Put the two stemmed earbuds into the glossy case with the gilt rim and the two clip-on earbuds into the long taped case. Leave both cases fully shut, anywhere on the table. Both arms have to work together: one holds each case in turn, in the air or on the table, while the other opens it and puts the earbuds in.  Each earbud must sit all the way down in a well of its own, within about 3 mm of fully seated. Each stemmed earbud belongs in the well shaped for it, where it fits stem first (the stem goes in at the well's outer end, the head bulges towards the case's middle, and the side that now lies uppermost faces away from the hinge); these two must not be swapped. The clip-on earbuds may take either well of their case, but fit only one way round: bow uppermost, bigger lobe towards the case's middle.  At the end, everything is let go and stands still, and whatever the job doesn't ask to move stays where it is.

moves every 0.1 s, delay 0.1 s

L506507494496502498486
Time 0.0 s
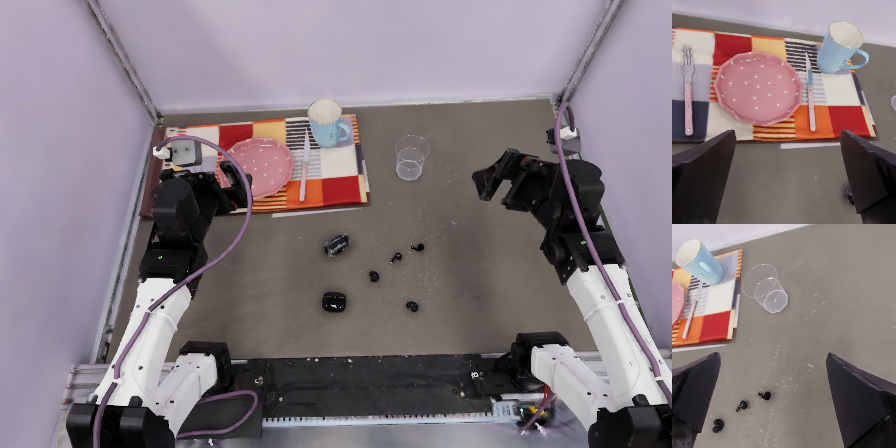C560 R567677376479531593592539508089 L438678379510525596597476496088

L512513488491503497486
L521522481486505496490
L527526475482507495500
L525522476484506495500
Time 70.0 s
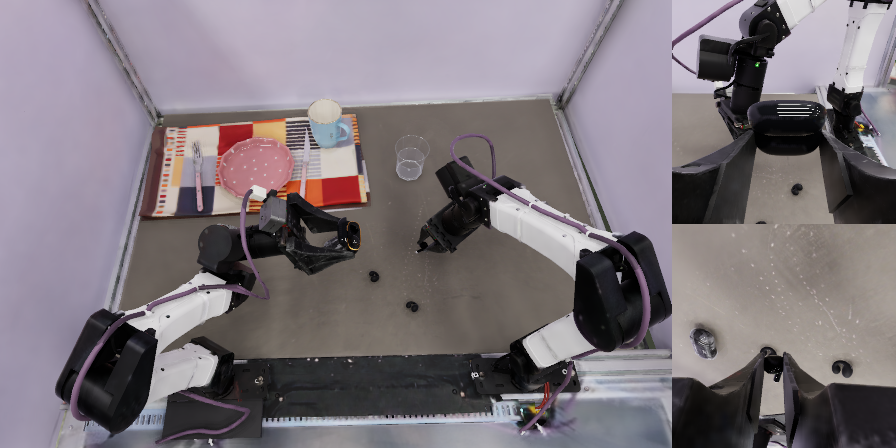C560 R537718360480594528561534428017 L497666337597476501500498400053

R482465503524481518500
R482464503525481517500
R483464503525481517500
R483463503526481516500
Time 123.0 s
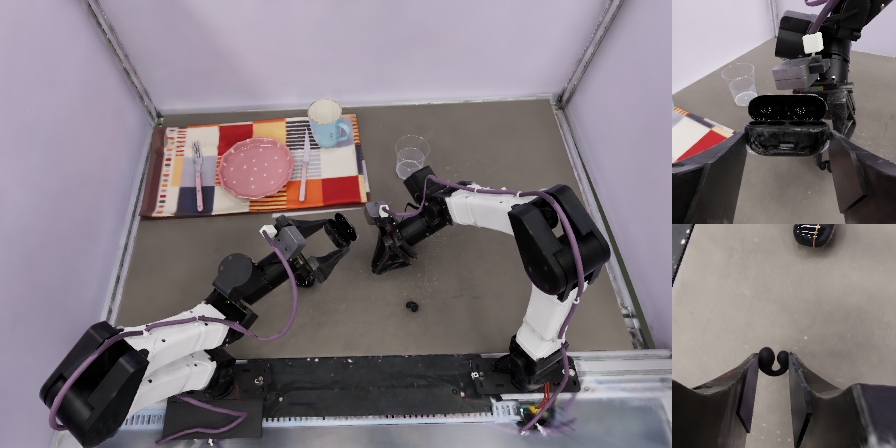C560 R508724351417545469479526594026 L491689351582488556557507418067

R506477504480518485500
R506476504481518485500
R506475505482518485500
R506475504482518485500
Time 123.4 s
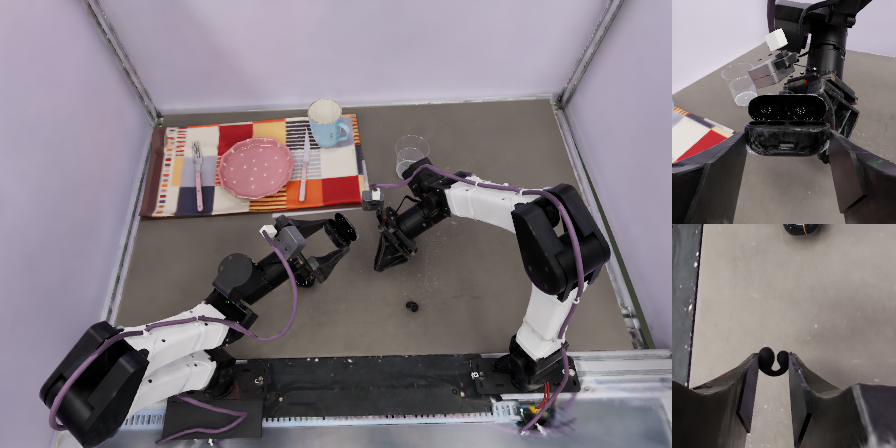C560 R509721351419550470495545589026 L491689351582488556557507418067

R507474505483519485500
R507475505483519486500
R508475504483520486500
R508475504483520486500
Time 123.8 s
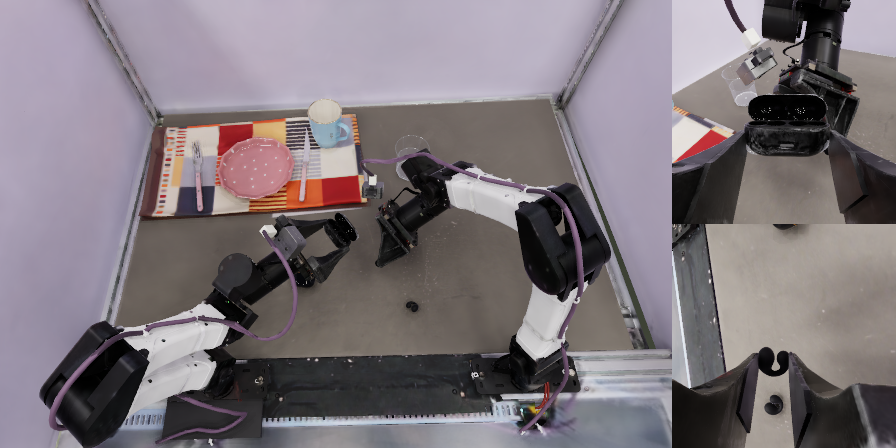C560 R510717352422557473519562576026 L491689351582488556557507418067

R507474504483520486500
R507474504484520486500
R507474504485521487500
R509475503484521486500
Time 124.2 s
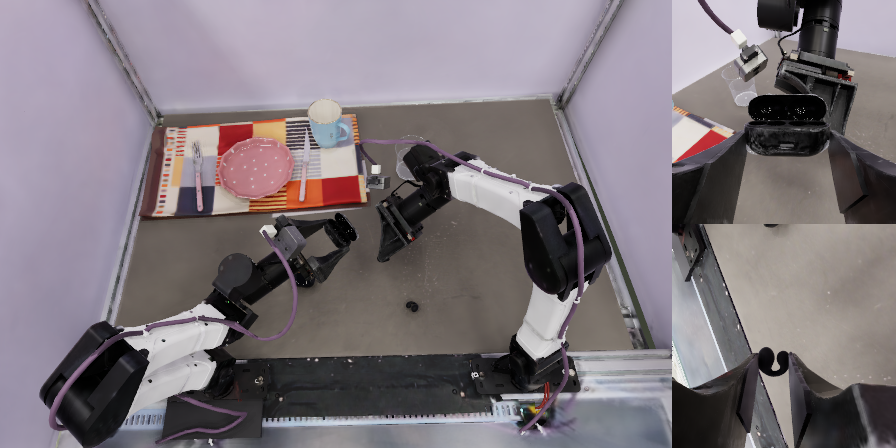C560 R512713353425562476540571558026 L491689351582488556557507418067

R509475503485521487500
R508473504486522487500
R508474504486522487500
R509473503486522487500
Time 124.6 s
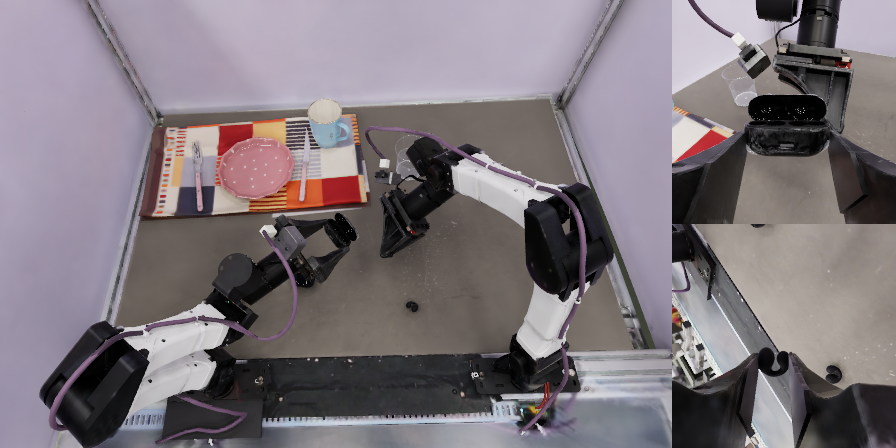C560 R514710353429567478558573535026 L491689351582488556557507418067

R509473503486522487500
R510473503487523487500
R510474501487523487500
R510473501487523488500
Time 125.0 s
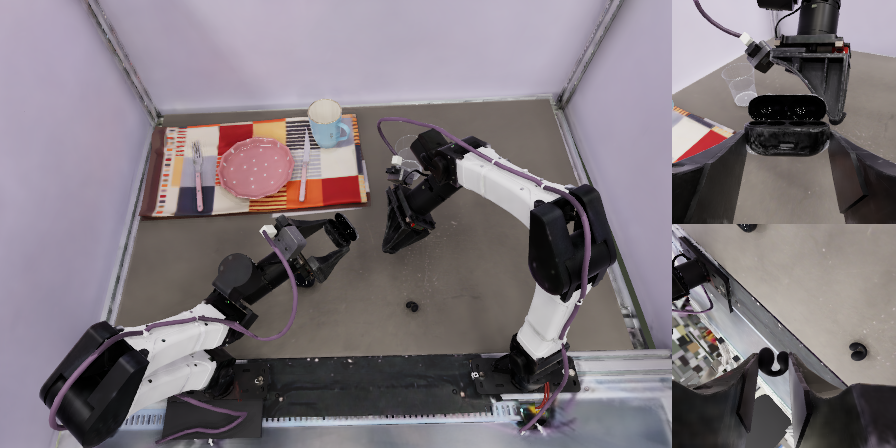C560 R516706354433572480571569510026 L491689351582488556557507418067

R510473501488523488500
R510474502488524488500
R510474501488524487500
R511474500488524487500
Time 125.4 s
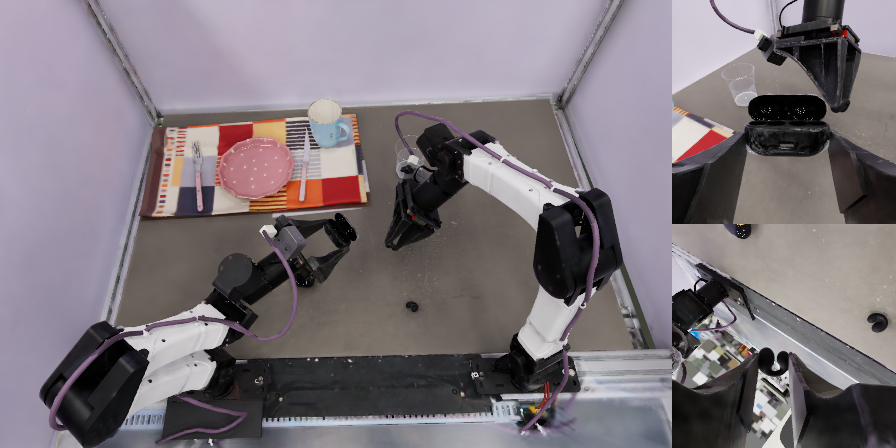C560 R518702354438576482578560484026 L491689351582488556557507418067

R511474500488525488500
R512474500489525488500
R512474499489525488500
R511474499489525488500
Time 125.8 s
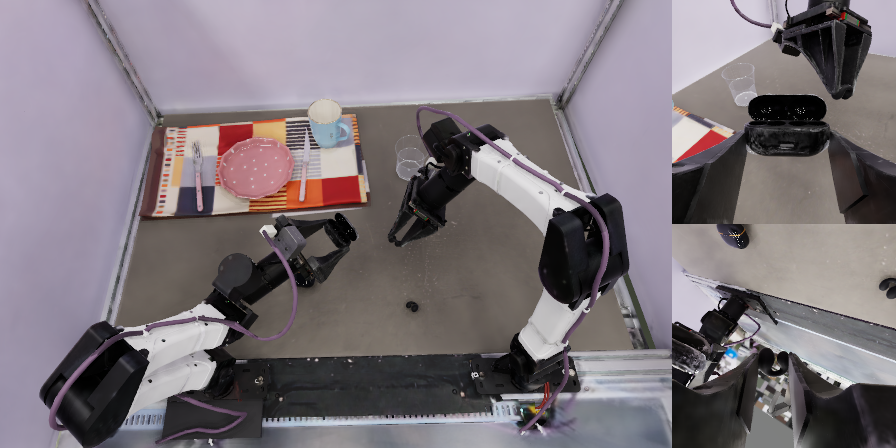C560 R520698354442580484578548459026 L491689351582488556557507418067

R511474499489526488500 L505501500500502500490
R512475498489526487500 L510501500500503500490
R512475498490527487500 L517502500500506499490
R512475498490527487500 L523500498501508498490
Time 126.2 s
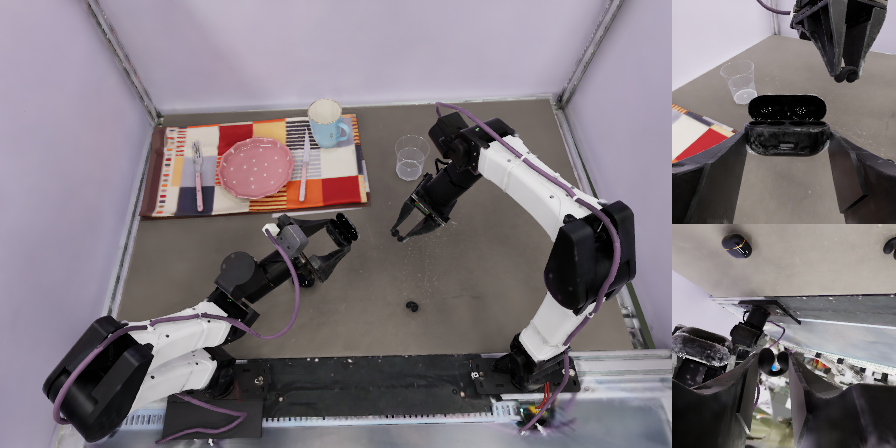C560 R521693354447584486570534437026 L492690352582489556557506418067

R513475497490527488500 L526498495502510498490
R513475496490527488500 L529495493503511497490
R510477495491527486500 L528492492503511496490
R508478494492526485500 L528493493503511496490
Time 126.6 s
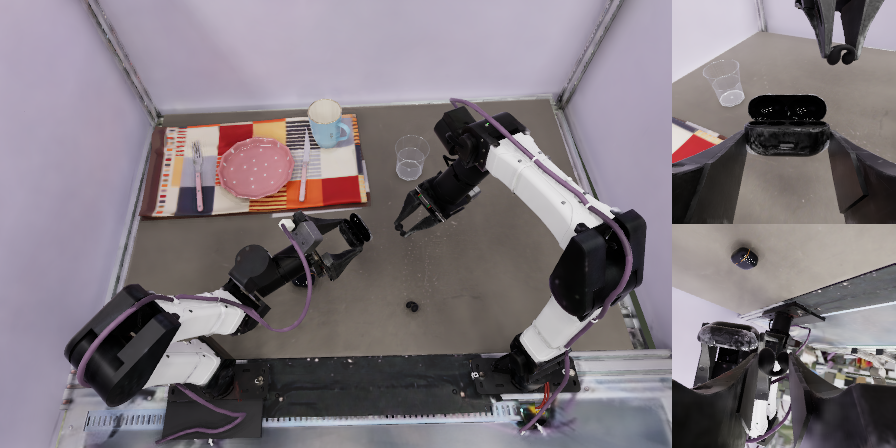C560 R523689353452587488557521421026 L498693353585491552552506415067

R507482495496520488500 L520494493502509497490
R501487491499514488500 L517494493502508497490
R497491490502509488500 L514494492501507497490
R494492490504506487500 L515496492501507498490
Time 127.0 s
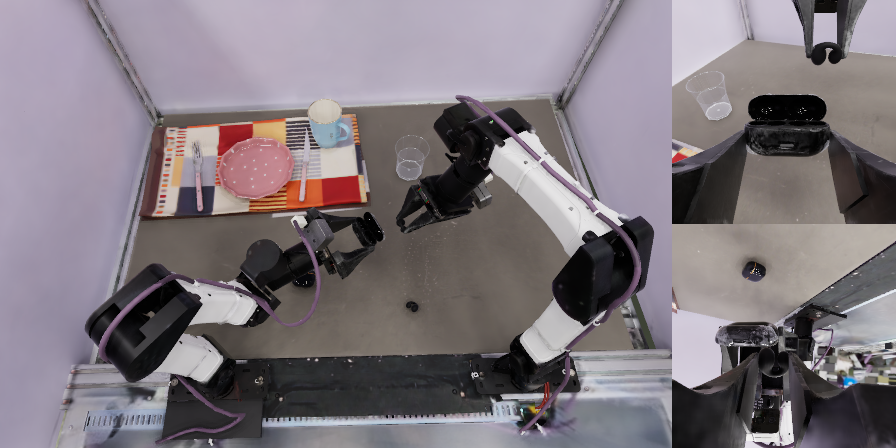C560 R523686353459591490540508409026 L504692354589489545546507411067

R495492493505505488500 L514499492500507499490
R499493496505505490500 L511499493500506499490
R501495497505504491500 L511499493500506499490
R500496497505503491500 L511500493499506499490
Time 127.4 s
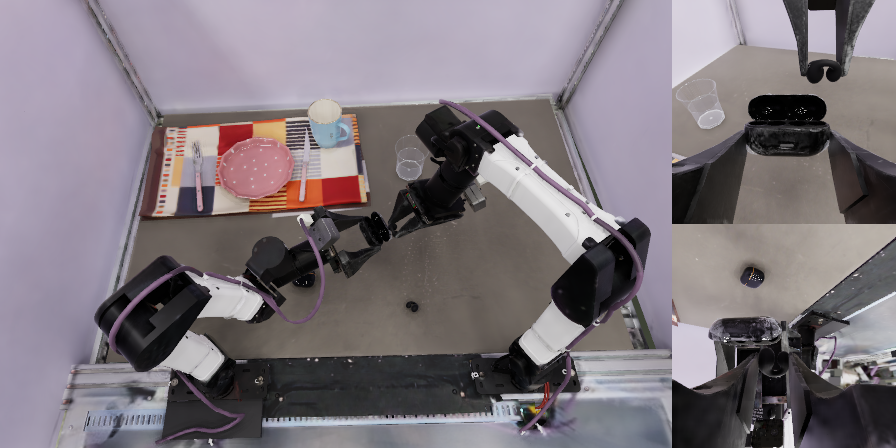C560 R519685351466594492538506408026 L507692354590488541542508410067

R498496496506502491500 L511500492499506499490
R499495497506502493500 L509500492499505499490
R502496499504502494500 L507499492499504499490
R504496501504502495500 L505499493499504499490
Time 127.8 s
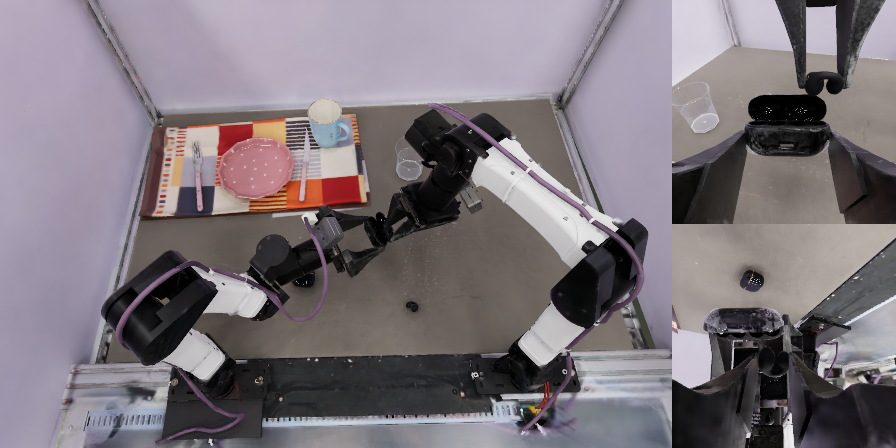C560 R517685349470595495537506407026 L509692353591488539540508409067

R505496501504501496500 L504499494499503499490
R504496500503501496500 L504500494499503499490
R504496500503500497500 L503500494
R503495499503500497500 L503500495
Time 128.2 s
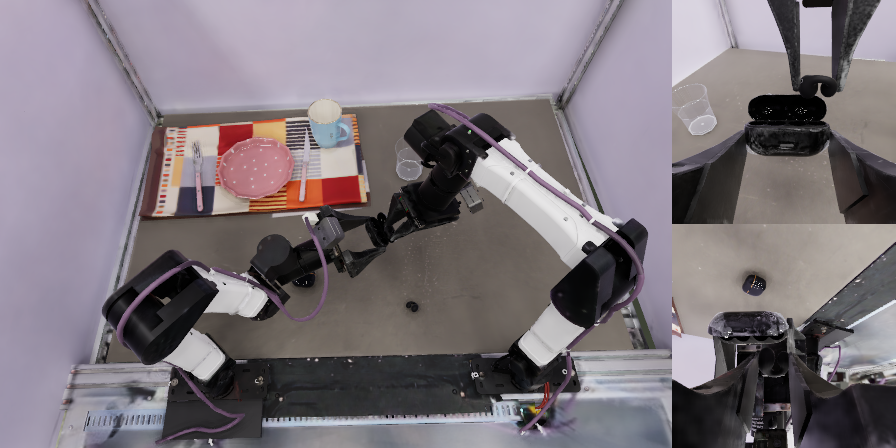C560 R518685349472596496536507407026 L510692353592487538539507408067

R503497499 L502500496
R502498499 L501500498
R502498499
R501498500
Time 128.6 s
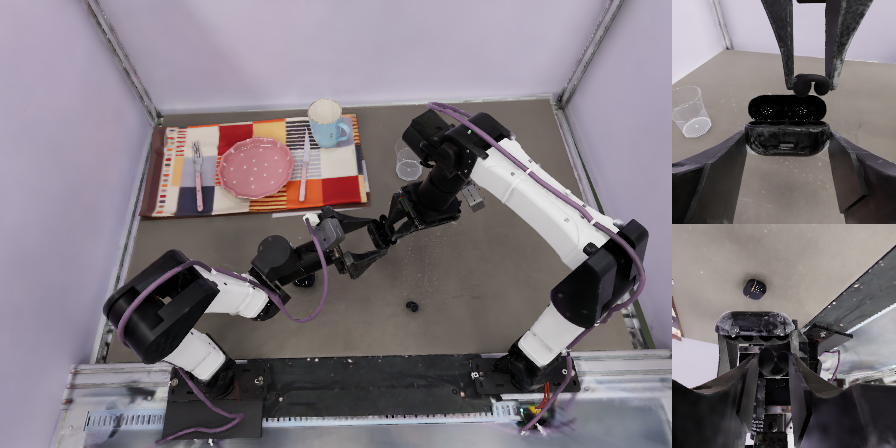C560 R518685349475597498536507407026 L511692352592487536537506407067

R500497500
R500497500
R500497500
R500498500
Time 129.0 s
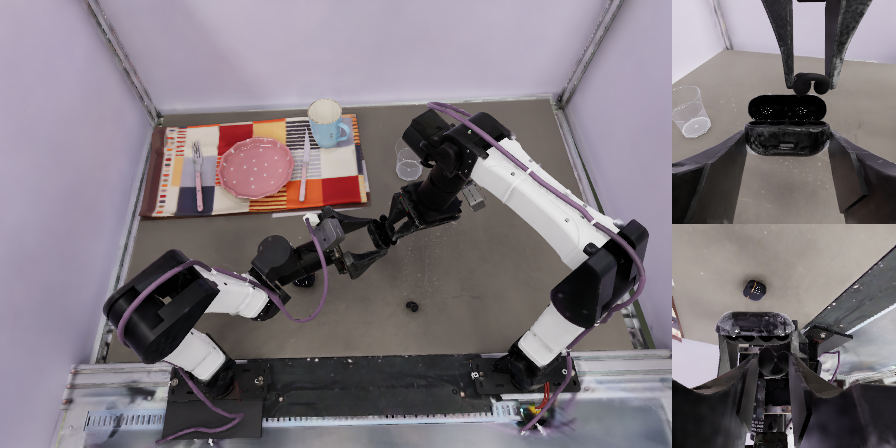C560 R518684349475597498536507407026 L511692352592487536537506407067

hold
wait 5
R499501500498500504500
R498503500495499508500
R496505499493499514500
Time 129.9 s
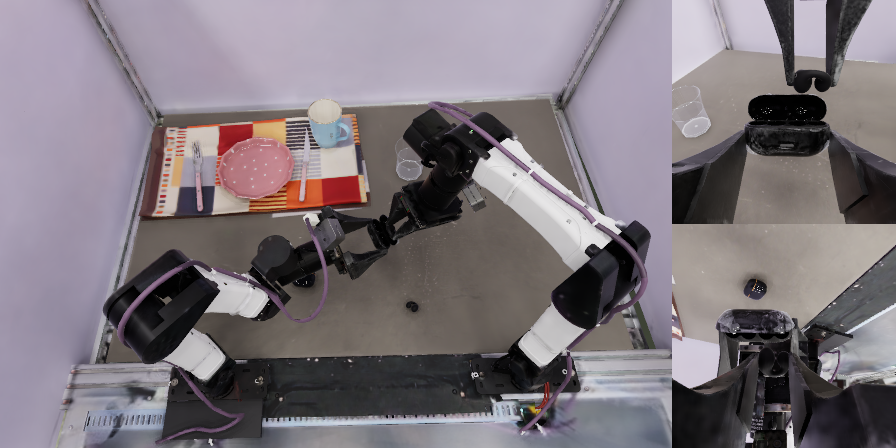C560 R518684349474596498536508407026 L511692352592487536537506407067

R493509498490497519500
R490510497490496523500
R486507497491495526500
R485505497493495526500
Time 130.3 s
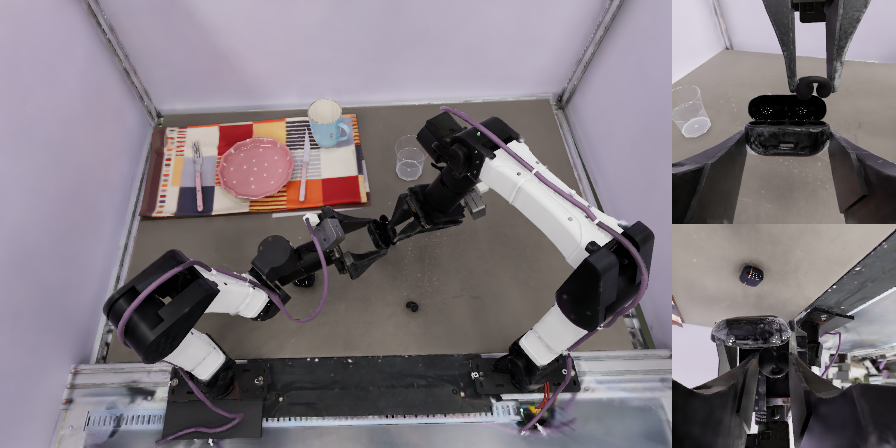C560 R519687349461592490534504406026 L511692352592487536537506407067

R484502497495495525500
R486500498497496521500
R488501499498497516500
R490502499499497512500
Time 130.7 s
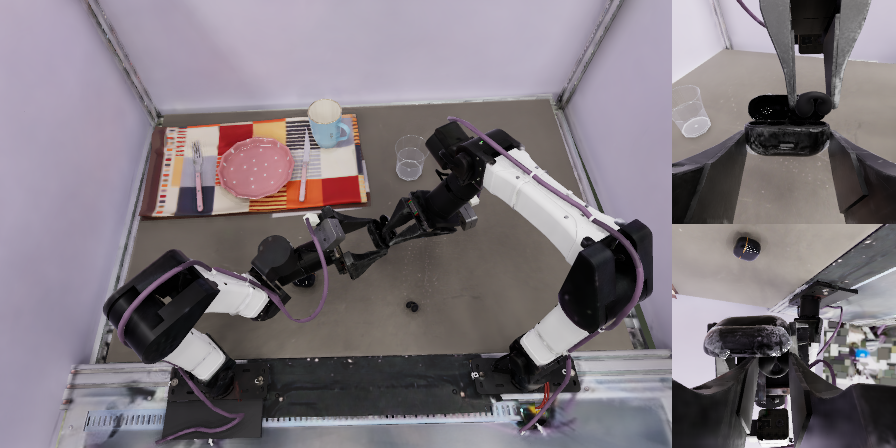C560 R517689348447583484535504406026 L511692352592487536537506407067

R493503499500498508500
R495504499500498506500
R496504499499498505500
R497504498499499504500
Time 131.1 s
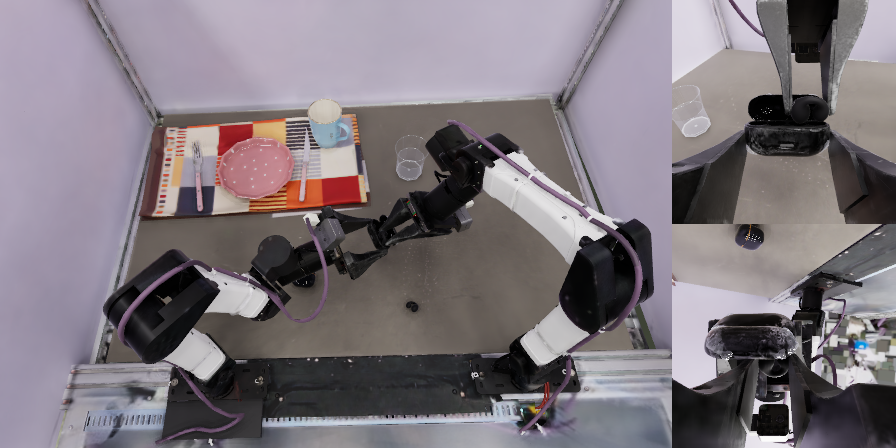C560 R515689349442580483536507407026 L511692352592487536537506407067

R498504498498499504500
R498504497498499503500
R499504498498499503500
R498504497498499503500
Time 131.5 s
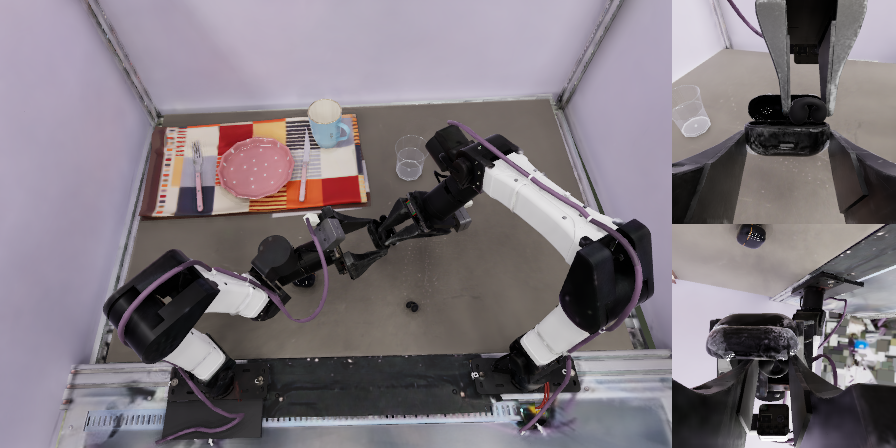C560 R514689349441579484536508407026 L511692352592487536537506407067

R499503498498499502500
R500503498
R501502499
R501502500
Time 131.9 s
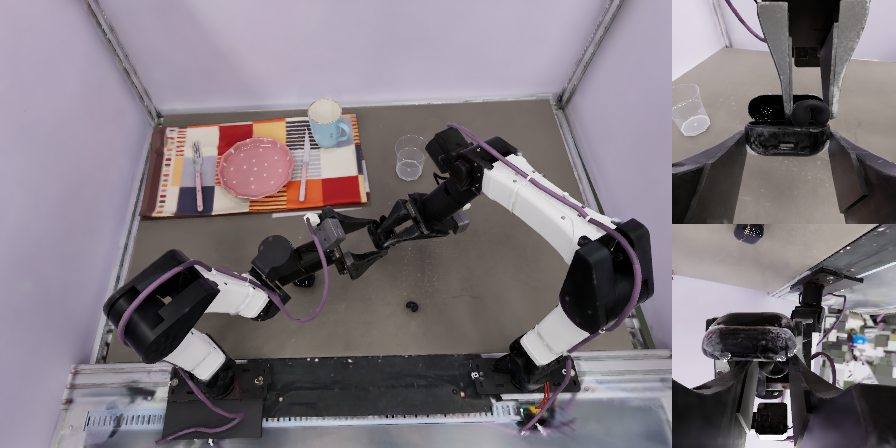C560 R514690348439577482536507407026 L511692352592488536537506407067

R501502500
R501502500
R500502500
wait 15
R501500501501500500514
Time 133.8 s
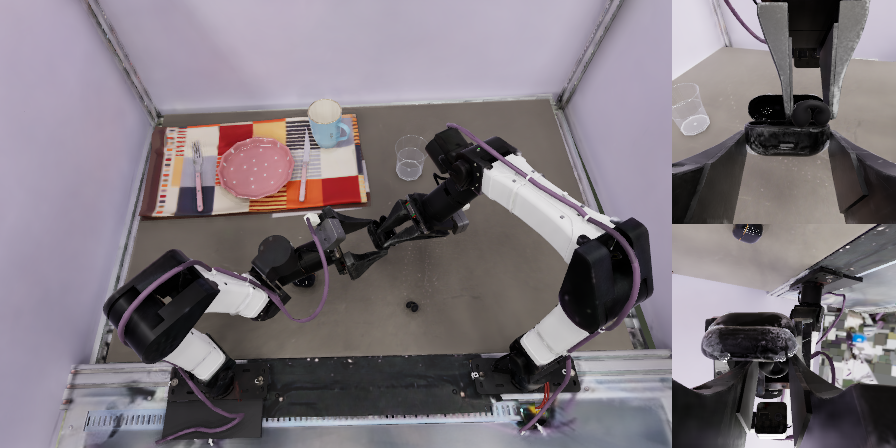C560 R514690348439577482537507407026 L511692352592488536537506407067

R501500501501500500510
R501501501501500500507
R501501501
hold
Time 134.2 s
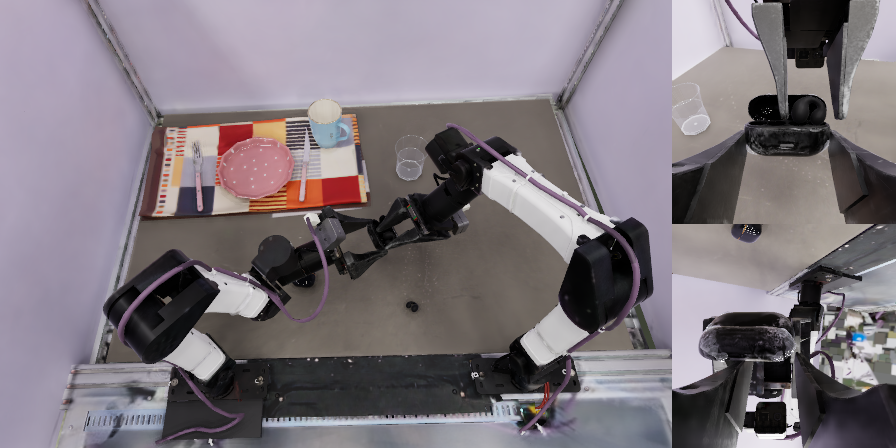C560 R514690348439577481537507407036 L511692352592488536537506407067

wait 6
R502497500
R504493501
R507487501 L495498499501499499490
R510481502 L489497498501498499490
R512478502503495501506 L481495497501496499490
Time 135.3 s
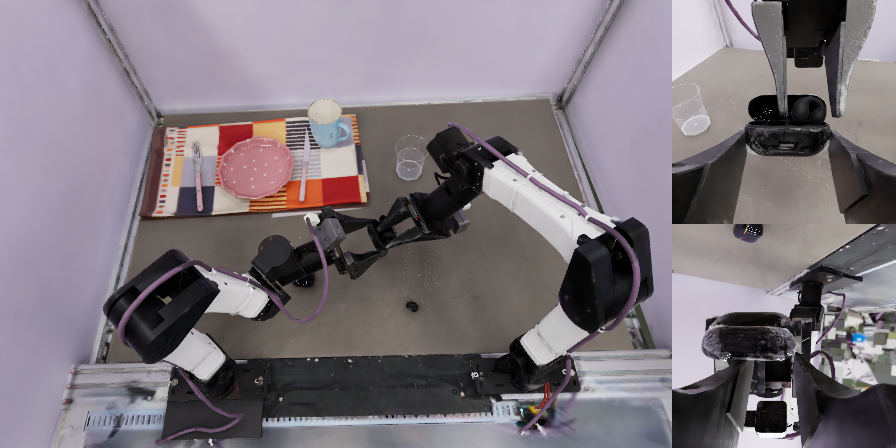C560 R515689349439577482536507407035 L510692352592487536537506407067

R512478499506489502506 L475495497499495500490
R509486496509482504505 L471497498498494501490
R506496493511478505500 L469504501496493503490
R503502492513475506500 L469517501492493506490
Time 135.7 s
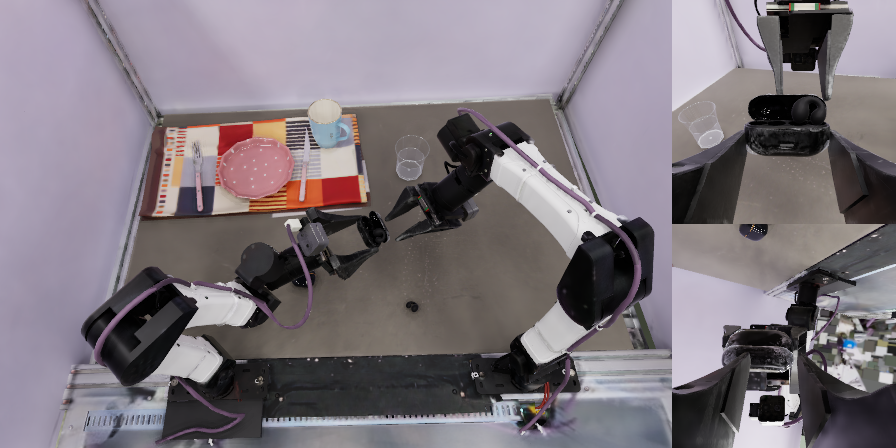C560 R519686351440578483543513411041 L504683349590478538541511409067

R501502492515473507500 L471526501489493509490
R500502494516473509500 L472530502487493509490
R499501495517473509500 L472531502486494510490
R499502495517473510500 L472534502485494510490
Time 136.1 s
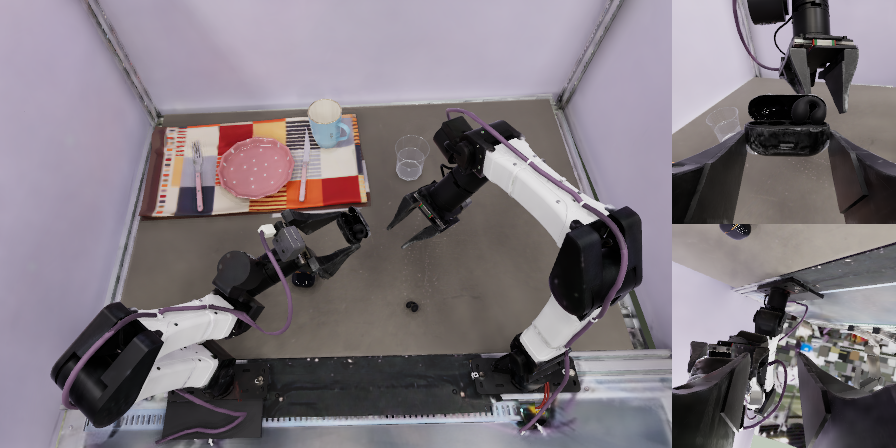C560 R520690349442579479559523422041 L496679348587474542546513412067

R498501495517473511500 L473536502484494510490
R498501496517472511500 L474537501484494509490
R497501496517472511500 L474539501483494509490
R496501496517472512500 L478540503482495509490
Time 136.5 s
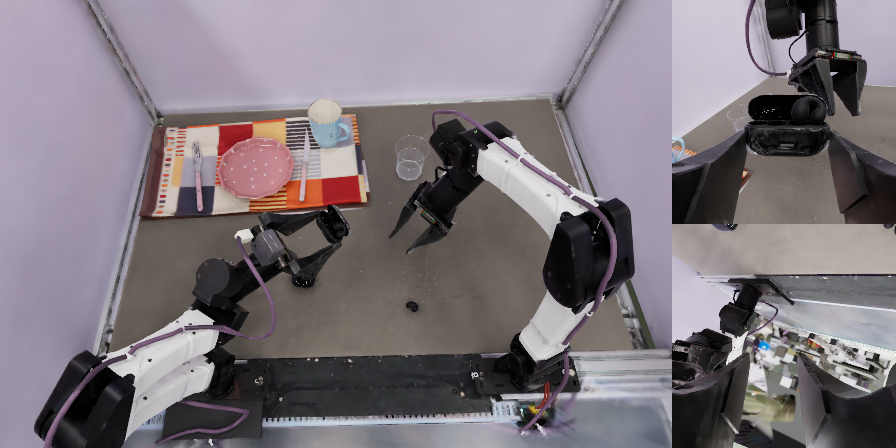C560 R521694349443578476575537445041 L486675347584472547552515416067

R496501494517472512500 L483540503482496509490
R495501493517472513500 L491542504481498509490
R494501493517472513500 L497545505481499509490
R493502493517472513500 L499544506481499508490
